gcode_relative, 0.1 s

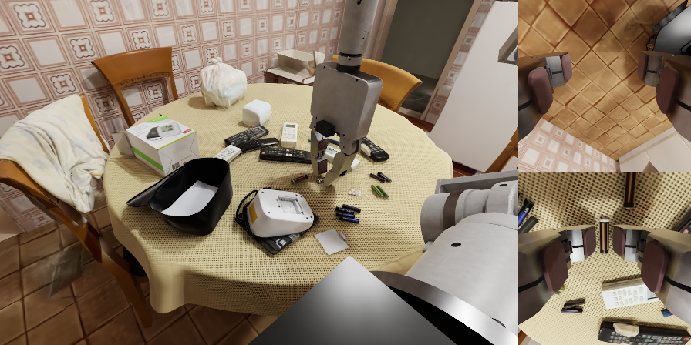R 347 -499 19, 0 0 -100, 98 -21 0, 34. L 440 433 -68, -8 -3 -100, -67 -74 7, 102. Base. Head -38 39. Camera 44 -36 451, 62 -48 -63, -61 -79 0

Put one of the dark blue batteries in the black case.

T1 G91 G1 X-0.2 Y0.3 Z-1.7 A0.0 B0.0 C0.0 S32.8
